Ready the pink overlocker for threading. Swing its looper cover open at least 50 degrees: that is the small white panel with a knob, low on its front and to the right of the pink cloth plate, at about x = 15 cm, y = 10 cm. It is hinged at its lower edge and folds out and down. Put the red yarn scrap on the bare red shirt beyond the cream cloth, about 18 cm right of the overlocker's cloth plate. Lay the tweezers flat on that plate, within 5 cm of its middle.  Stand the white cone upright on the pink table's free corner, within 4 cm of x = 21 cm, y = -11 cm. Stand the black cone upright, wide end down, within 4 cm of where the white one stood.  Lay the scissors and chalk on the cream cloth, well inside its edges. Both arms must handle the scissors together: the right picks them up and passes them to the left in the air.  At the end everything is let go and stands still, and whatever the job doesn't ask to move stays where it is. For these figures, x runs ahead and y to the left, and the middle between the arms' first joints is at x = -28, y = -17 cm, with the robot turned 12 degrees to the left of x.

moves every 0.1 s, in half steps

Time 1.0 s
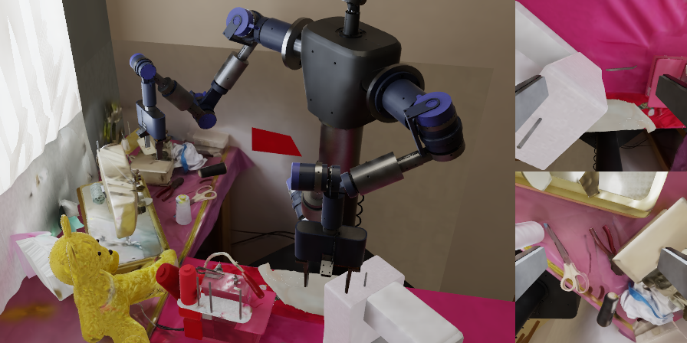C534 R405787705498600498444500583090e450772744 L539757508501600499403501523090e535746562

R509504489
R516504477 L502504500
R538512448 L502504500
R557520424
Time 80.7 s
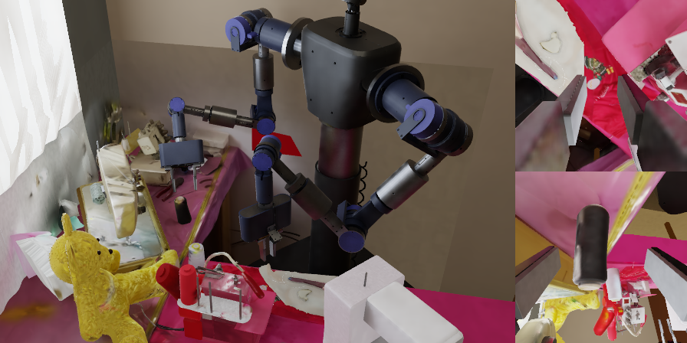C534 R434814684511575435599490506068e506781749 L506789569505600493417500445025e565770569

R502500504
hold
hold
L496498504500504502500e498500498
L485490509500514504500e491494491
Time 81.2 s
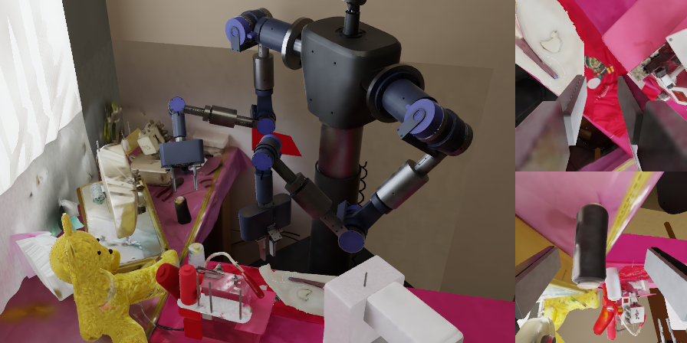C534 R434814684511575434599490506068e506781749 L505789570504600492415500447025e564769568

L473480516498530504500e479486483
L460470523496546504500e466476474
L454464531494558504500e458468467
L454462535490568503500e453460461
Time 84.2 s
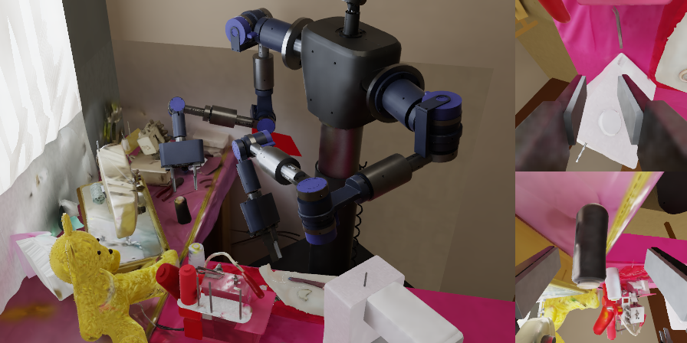C534 R434814684511575434599490506068e506781749 L513777551531579447535543584025e534700520

L540532437540494527500
L547548423548490531500
L549560419552490534500
L543584425544492531500
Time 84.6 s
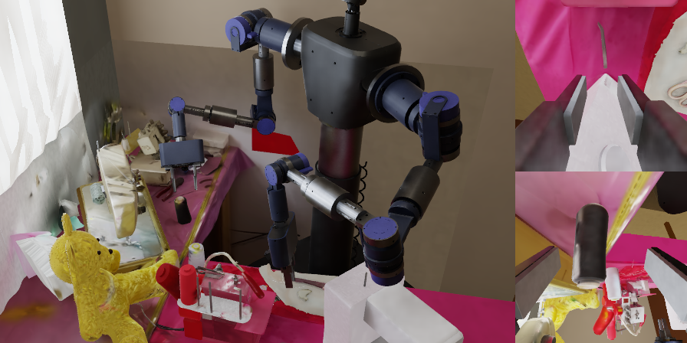C534 R434814684511575434599490506068e506781749 L521788537512597480523517596025e567705490

L534606436538492525500e697548427
L523620455529494516500e643552465
L516626467519496511500
L507614486512498507500
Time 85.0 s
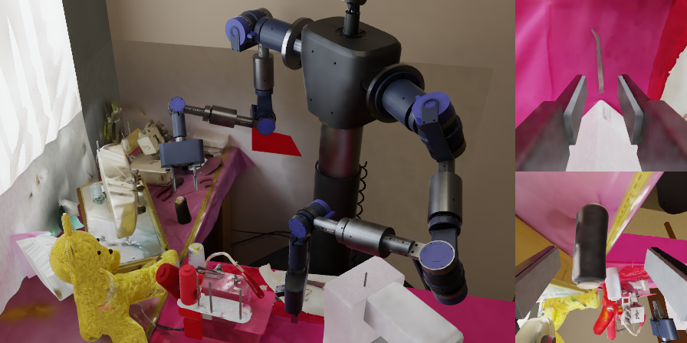C534 R434814684511575434599490506068e506781749 L524812529500600499519501598025e593713482

L502598494
L500566502
L500540502
L500518502
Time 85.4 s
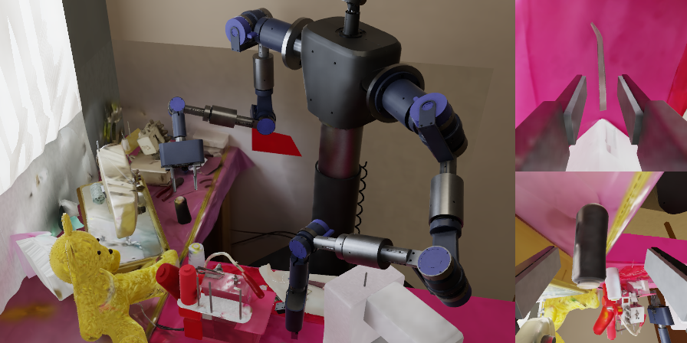C534 R434814684511575434599490506068e506781749 L524824529500600500519500598025e594718484

L500506500e502514504
Le504512504
hold
hold
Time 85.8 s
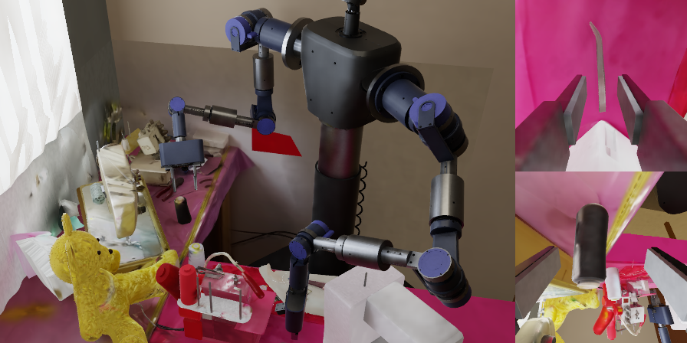C534 R434814684511575434599490506068e506781749 L524825529500600500519500598025e594720484

hold
L500516500500502500500
L500532498
L500540498500502498500
L500540500
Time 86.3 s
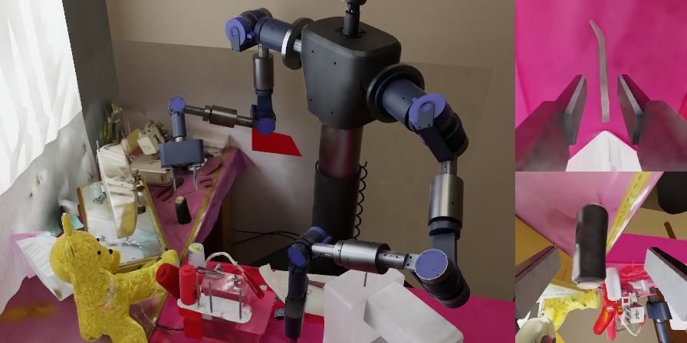C534 R434814684511575434599490506068e506781749 L524831528501600500520500598025e593722485

L500532502500502500500
L500526500
L500514500
hold
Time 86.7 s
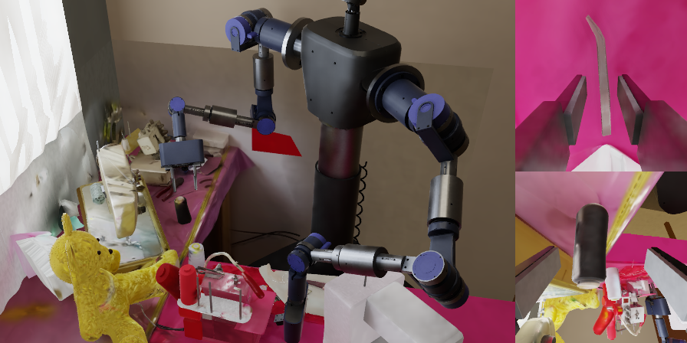C534 R434814684511575434599490506068e506781749 L524835528500600500521500598025e593724486

hold
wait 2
L500504500
L500504500
L500504500
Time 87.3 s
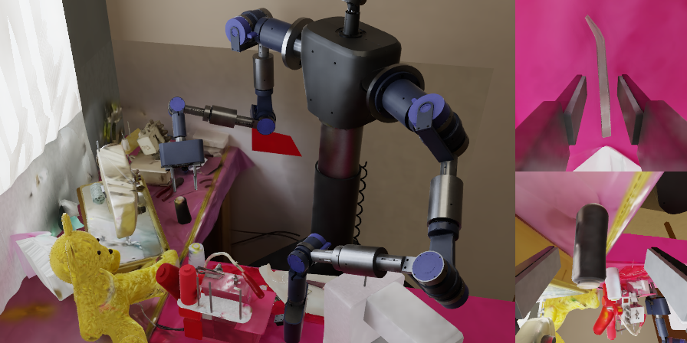C534 R434814684511575434599490506068e506781749 L524836529500600500521500598025e593724486

L500504500
L500504500
L500504500
L500504500
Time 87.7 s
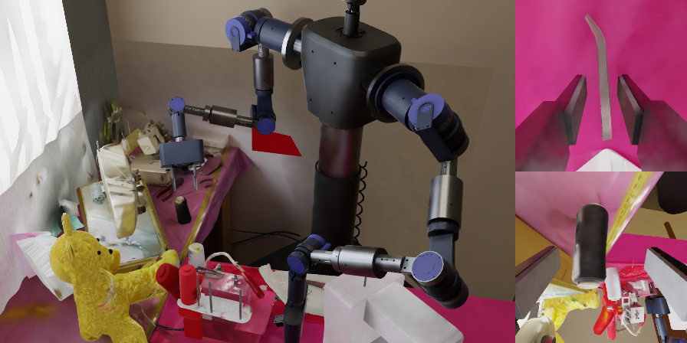C534 R434814684511575434599490506068e506781749 L524837528500600500521500598025e593724486

L500504500
L500500500
hold
hold
L502498500
L502496500
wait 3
L500500502
L500500502500500500492
L500500500500500500492
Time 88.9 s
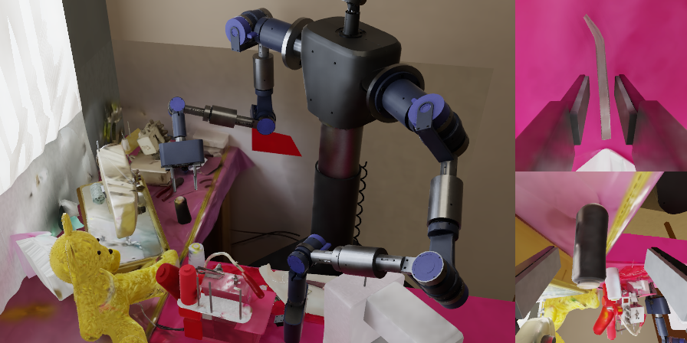C534 R434814684511575434599490506068e506781749 L524837529500600500521500598019e593724486

hold
hold
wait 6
L500500500500500500495
L500500500500500500495
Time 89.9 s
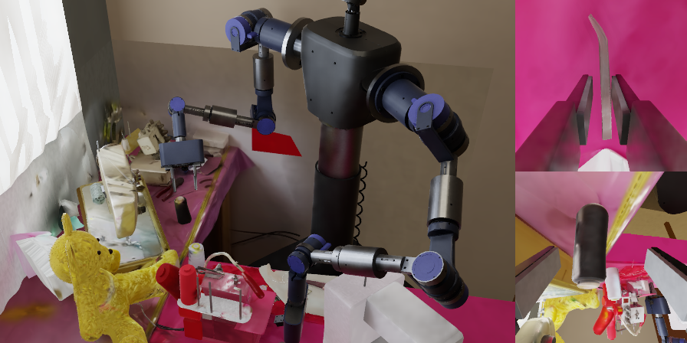C534 R434814684511575434599490506068e506781749 L524837529500600500521500598015e593724486

L500500500500500500494
L500500502500500500495
L500500500500500500495
L500500500500500500495
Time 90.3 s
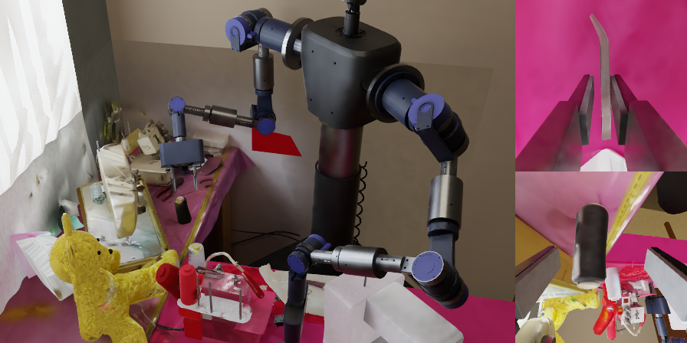C534 R434814684511575434599490506068e506781749 L524837529500600500521500598013e593724486

L500500500500500500495
L500488500500500500507
L500476500
L500468500
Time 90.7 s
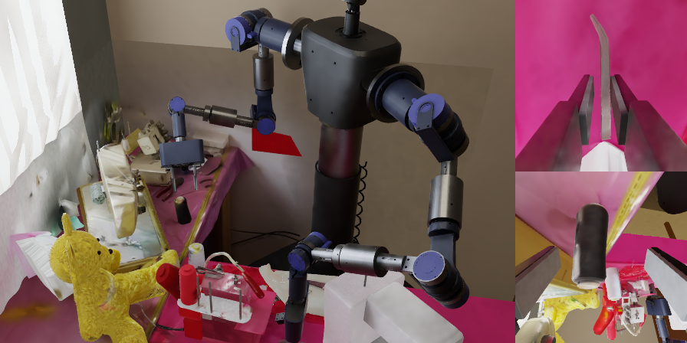C534 R434814684511575434599490506068e506781749 L525834529501600500521499598013e593723486

L500464500
L500478500
L498494500
hold
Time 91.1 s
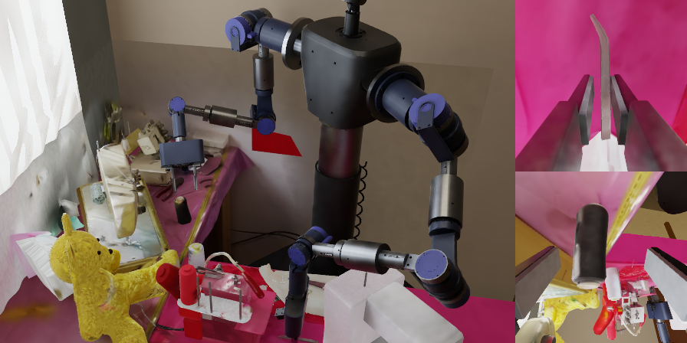C534 R434814684511575434599490506068e506781749 L524830529501600500521499598013e594722485

hold
L502484502
L501470508
L501436520500506500500
L502406530500512500500
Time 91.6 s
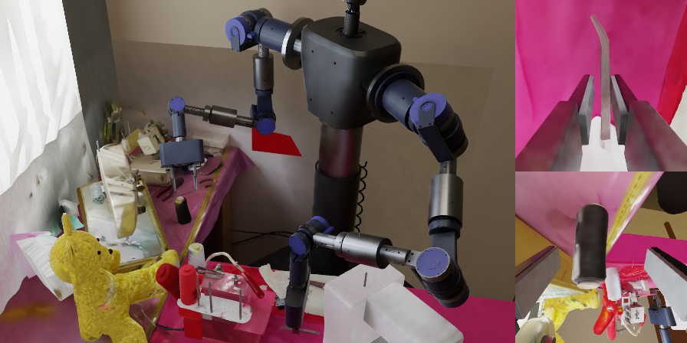C534 R434814684511575434599490506068e506781749 L525823531501600500523499597013e594720484

L498416536500534500500
L497438542500554500500e482496503
L495464538500560502500e482508507
L495482538500562502500
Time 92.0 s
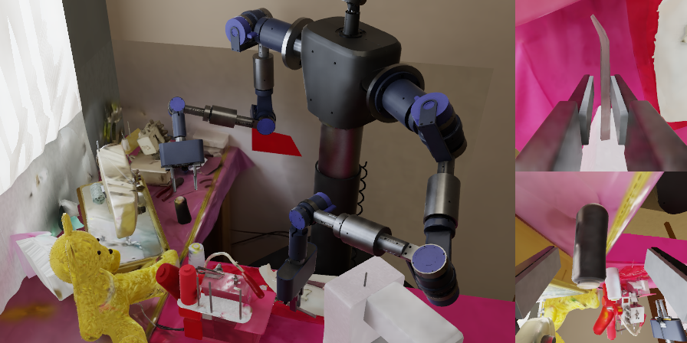C534 R434814684511575434599490506068e506781749 L525809540501600500559500580013e590717484

L496492532500560500500
L494496532500560500500
L492500530500560500500
L492502528500560500500e477516515
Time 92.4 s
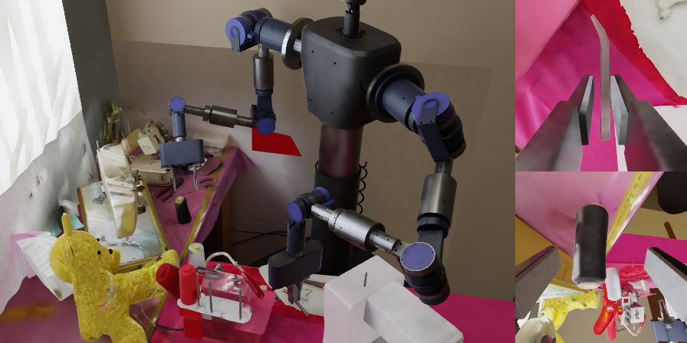C534 R434814684511575434599490506068e506781749 L523808546500600500589500545013e584717486

L488502527500560500500e477520515
L486504529500560500500
L480504525500560500500
L476502522500560500500
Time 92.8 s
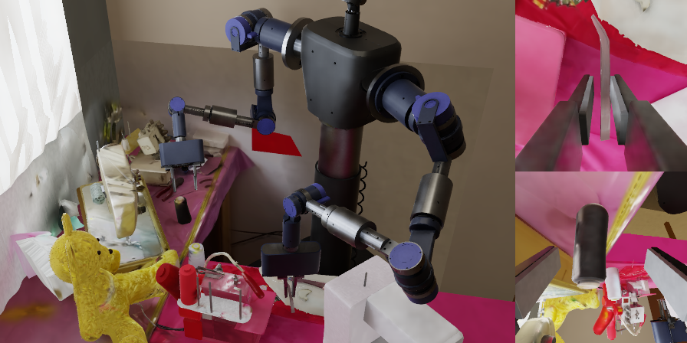C534 R434814684511575434599490506068e506781749 L520809552501600500600499500013e579719489

L470502522500560500500
L468504522500560500500e467510520
L463502520500560500500e467512520
L459504517500558500500
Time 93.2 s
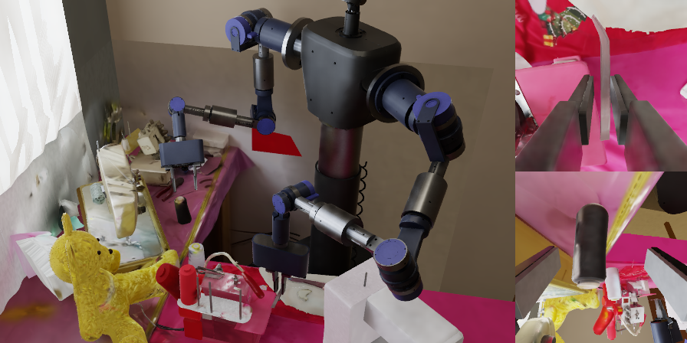C534 R434814684511575434599490506068e506781749 L513810556501600500590499456013e571720492

L459502513500550500500
L461502509500542500500
L474500506500528500500
L484500505500516500500
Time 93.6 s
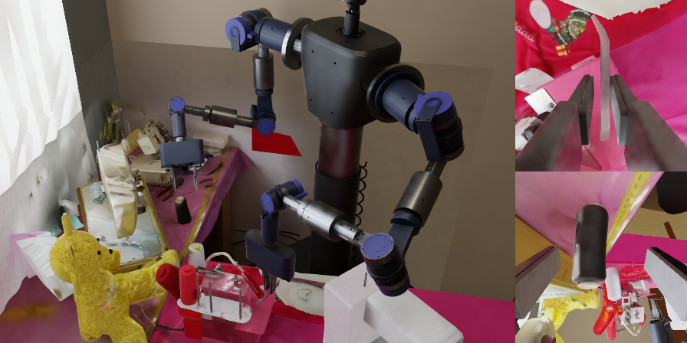C534 R434814684511575434599490506068e506781749 L507810558501600500575499433013e565718495

L492500501500508500500e500510504
Le504510502
hold
hold
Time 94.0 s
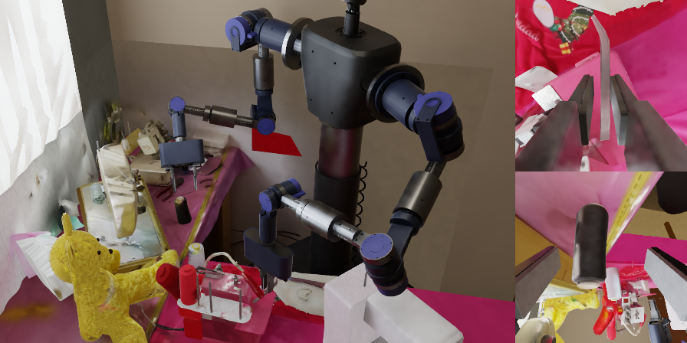C534 R434814684511575434599490506068e506781749 L505810558500600500573500432013e565719496

hold
L492506493
L487512485
L489516481
L493518482
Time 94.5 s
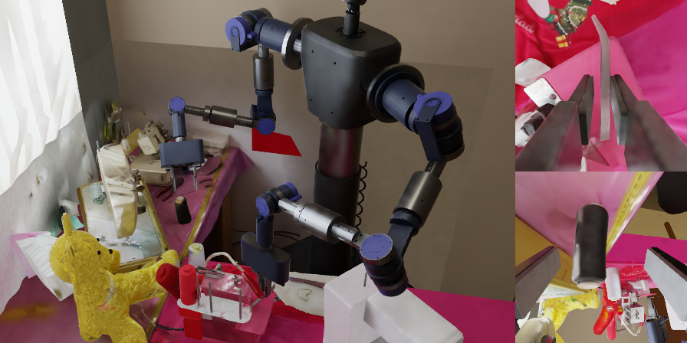C534 R434814684511575434599490506068e506781749 L504812555501600500573499431013e565719496

L497516484
L499514484
L499508492
Le506510500
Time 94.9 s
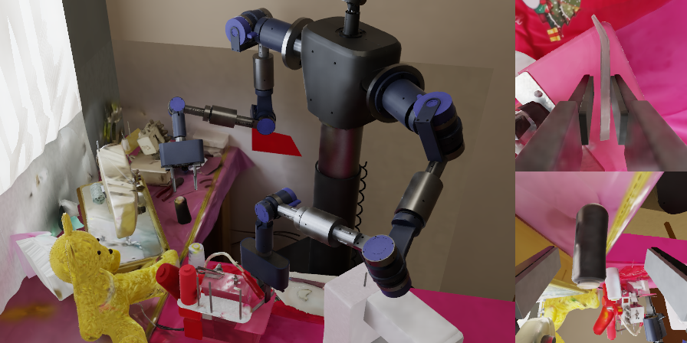C534 R434814684511575434599490506068e506781749 L503815552501600500573499432013e566720495

Le506510500
hold
hold
L500500500500500500514
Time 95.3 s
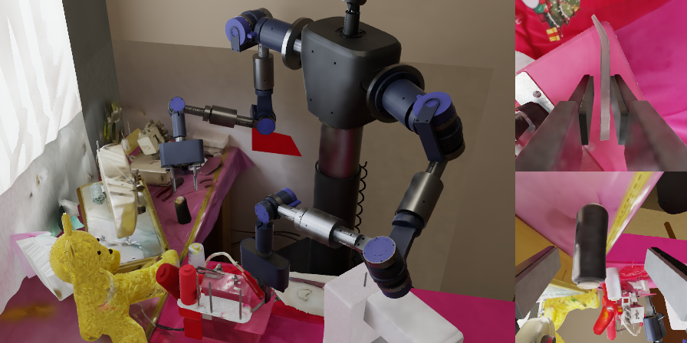C534 R434814684511575434599490506068e506781749 L503815552501600500573499432018e567721495

L500500500500500500513
L503486508
L507470516
L513460541
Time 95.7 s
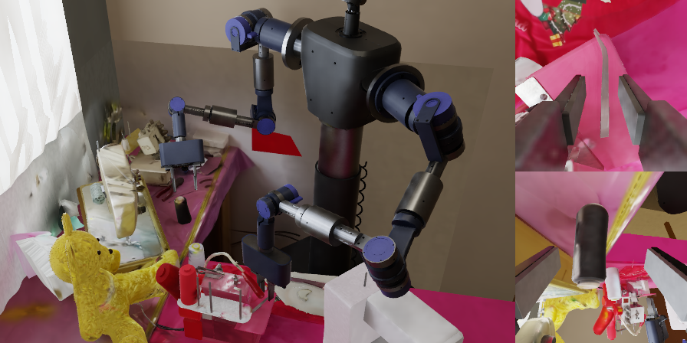C534 R434814684511575434599490506068e506781749 L505811555501600500573499432026e566721496

L520458561
L516470553
L510482535e493516512
L505492516e501516508
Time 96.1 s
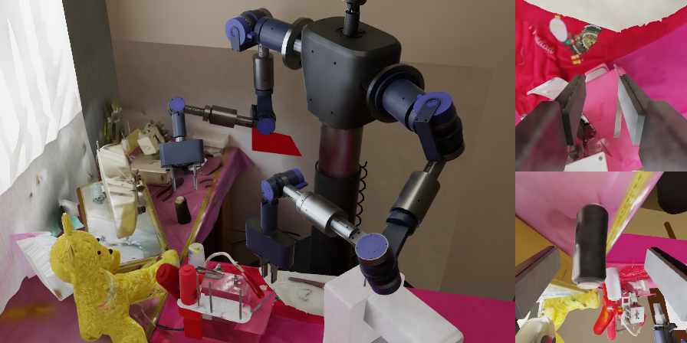C534 R434814684511575434599490506068e506781749 L507805564501600500573499432026e563721498

L504500506
hold
hold
hold
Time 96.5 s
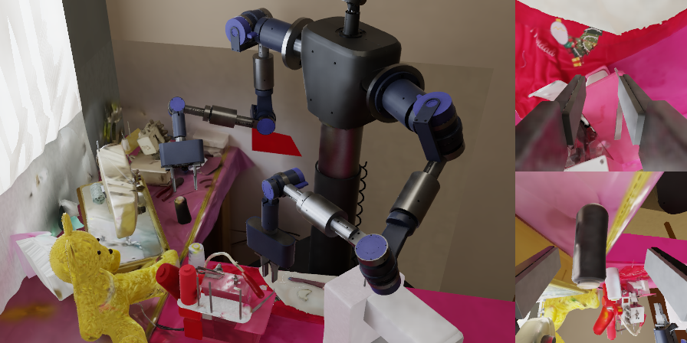C534 R434814684511575434599490506068e506781749 L507805565501600500573499431026e563722498

hold
hold
hold
hold
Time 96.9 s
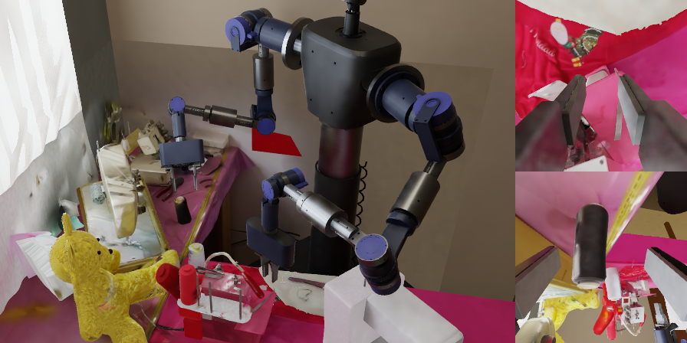C534 R434814684511575434599490506068e506781749 L507805565501600500573499431026e563722498

hold
hold
hold
hold
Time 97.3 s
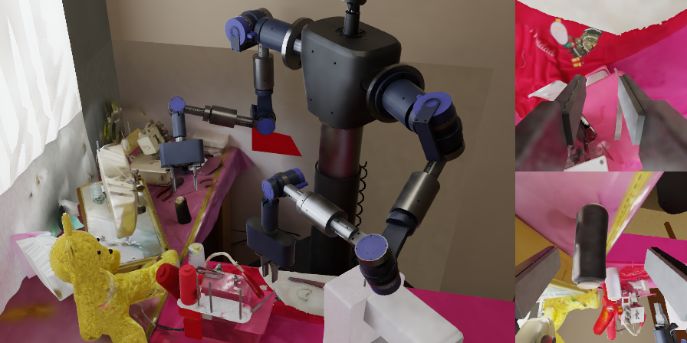C534 R434814684511575434599490506068e506781749 L507805565501600500573499432026e563722498

done
